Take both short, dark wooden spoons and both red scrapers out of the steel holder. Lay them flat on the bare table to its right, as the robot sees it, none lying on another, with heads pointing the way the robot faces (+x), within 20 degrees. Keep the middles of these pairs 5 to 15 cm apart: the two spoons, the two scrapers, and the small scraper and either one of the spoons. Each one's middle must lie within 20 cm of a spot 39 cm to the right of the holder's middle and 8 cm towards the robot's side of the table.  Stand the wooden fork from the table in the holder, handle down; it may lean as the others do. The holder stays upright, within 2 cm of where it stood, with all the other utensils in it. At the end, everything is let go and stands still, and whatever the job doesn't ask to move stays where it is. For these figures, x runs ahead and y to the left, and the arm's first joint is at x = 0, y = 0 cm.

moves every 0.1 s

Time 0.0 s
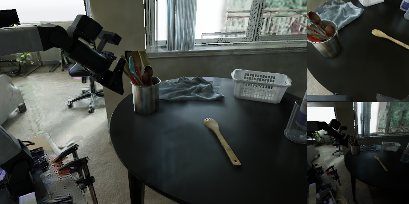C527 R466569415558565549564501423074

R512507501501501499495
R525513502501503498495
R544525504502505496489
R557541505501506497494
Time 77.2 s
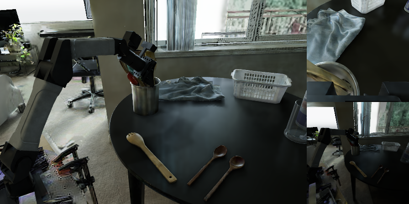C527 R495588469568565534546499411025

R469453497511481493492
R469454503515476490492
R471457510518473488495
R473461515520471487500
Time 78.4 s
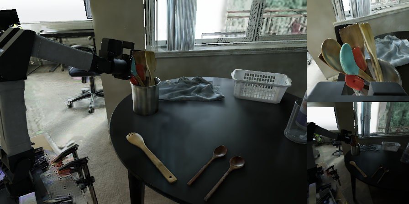C527 R470578472527530591594510468008

R478462504517478487500
R481464502515482488500
R486467500512487490492
R489470498510490492492
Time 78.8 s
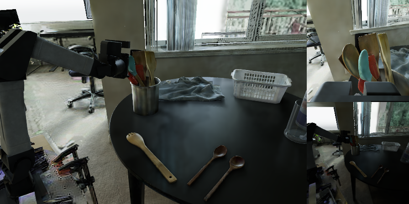C527 R466575474514520597598507484000

R493473497508494493500
R496476495506497494500
R498479495505498495500
R498480494504499495500
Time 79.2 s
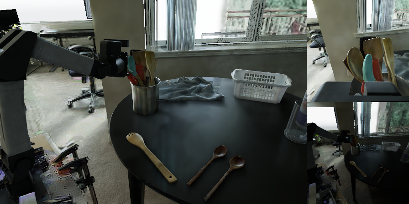C527 R464573475509516598599506490000

R499481494504500495500
R499481494504500496500
R500482495504500496500
R501487497503500497500
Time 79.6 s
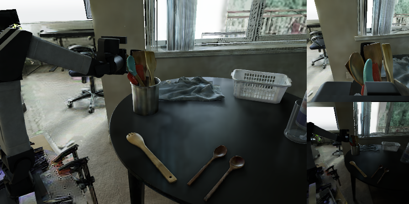C527 R464569473509513599599502490000

R500496499
R500503500
R499505500
R500504501
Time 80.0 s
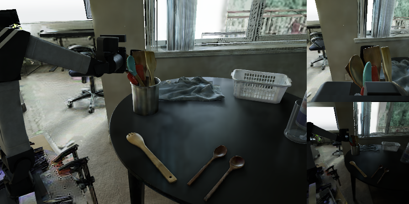C527 R464567473510511599600501490000

R500504501
R500504501
R500504501
R500504501
R500503501
R500503501
R500503501
R500503500
R500503500
R500503500
R500503501
R500503500
R500503501
R500502505
R500501510
R501499517
R501493523
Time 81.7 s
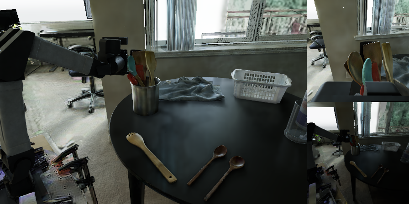C527 R465571475509514599600503491000

R501488528
R502487528
R509490526
R514493523
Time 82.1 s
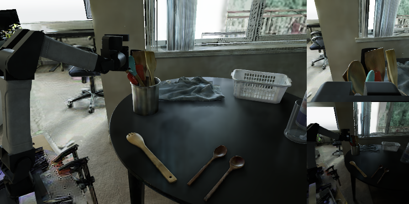C527 R466569483508513599600502492000

R517494522
R517495521
R517494520
R517495519
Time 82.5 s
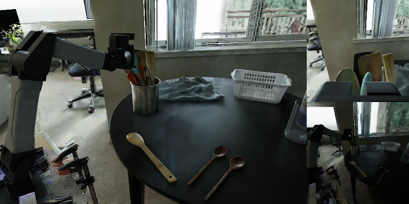C527 R471569490508513599600501492000

R517495518
R518495518
R517496518
R517496517
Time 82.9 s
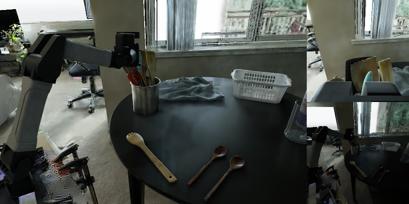C527 R476569496508512599600501492000

R517497516
R518497516
R517497514
R516497512
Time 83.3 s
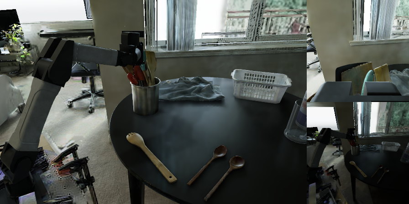C527 R480568502508512599600501492000

R513498507
R511498505
R508498501
R507497500
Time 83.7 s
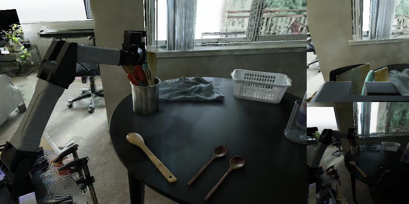C527 R482569503508513599600502491000

R506497500
R506496500
R506495500
R506495500
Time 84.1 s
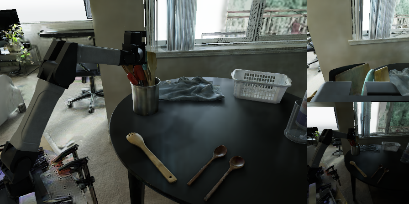C527 R482569503508513599600502491000

R505495500
R504497500
R502499500
hold
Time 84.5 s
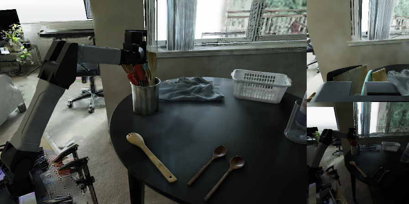C527 R483568503509512599600501491000

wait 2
R496500497
R492499493
R485498484
R478494475
R473477463503502496514
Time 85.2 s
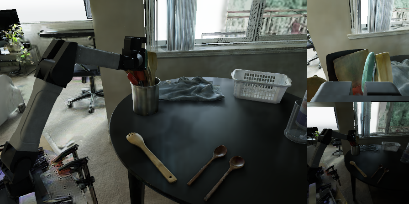C527 R480577498510519598599506489000

R470463456506504493506
R473457461508510487512
R476456469509515482500
R482465479508520478515
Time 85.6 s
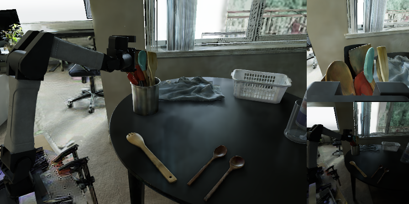C527 R473572486518518597598501481015

R481476485506521478500
R486489486504523478505
R493497484504525478500
R498500482505527478500
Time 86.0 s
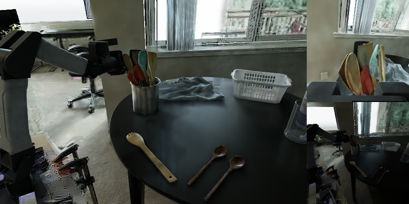C527 R466576483541513590591482462018

R499499481506527478500
R498495482507527477500
R499496483507527477500
R499503483506526479500
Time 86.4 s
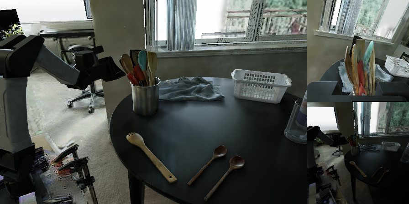C527 R463579481559503581577468445018

R499510482504525482500
R499508481503522484500
R499501482504518486500
R499494484505514489500
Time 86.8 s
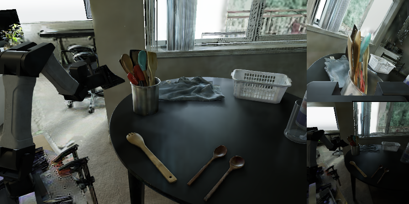C527 R463586478575492566557456430018

R498491486504510492500
R497491489503506494500
R495493492502503496500
R494496494501501497500
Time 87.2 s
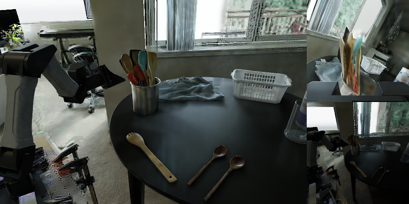C527 R464583476579486560550456425018

R493499496
R493501497
R493502497
R494502498
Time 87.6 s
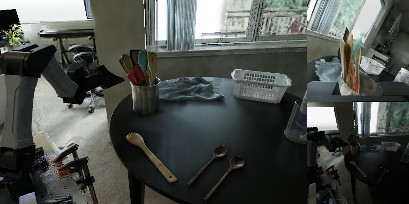C527 R463584476578486560549455425018

R496500498
R499498499
R500498499
R500498500
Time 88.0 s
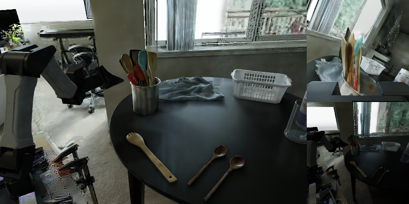C527 R462584476578486561549455426018

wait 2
R502498503500501501500
R505498506499501501500
R508498511498502502500
R512497516497502502500
R515499518497502502500
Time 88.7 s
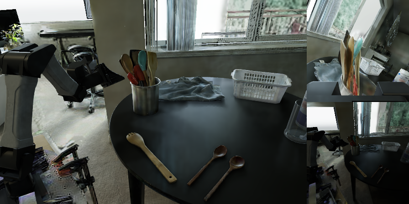C527 R463581478579485559548455425018

R516504516496501502500
R516507513495501502500
R518507512495501502500
R518504512497500502500
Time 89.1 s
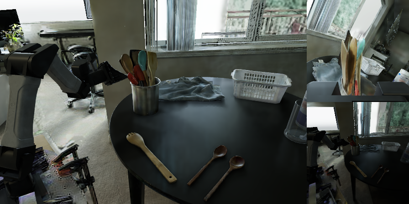C527 R467582482580487558547454425018

R517503513
R515503511
R513504511
R510504509
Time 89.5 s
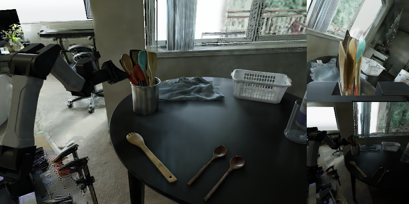C527 R470581484580488558547453425018

R508503508
R507503506
R507503505
R507503505
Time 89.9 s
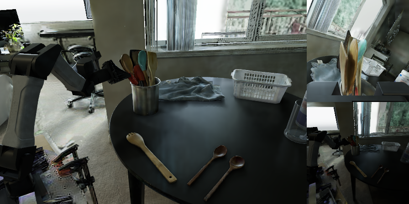C527 R470581484580488559548453426018

R507503505
R505503504
R503503502
R501502501
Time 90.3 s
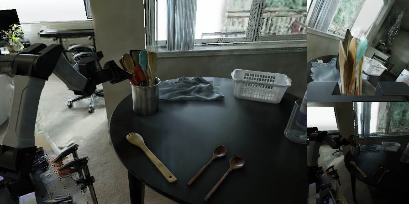C527 R472582485580489559548453426018

hold
hold
hold
hold
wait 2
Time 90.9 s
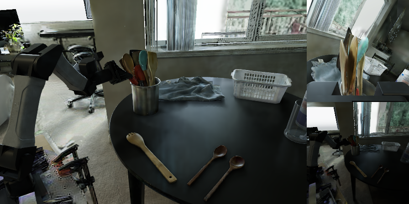C527 R472583485580490559549453426018

R500499500500500500482
R500499500500500500482
R500499500500500500493
R498501500
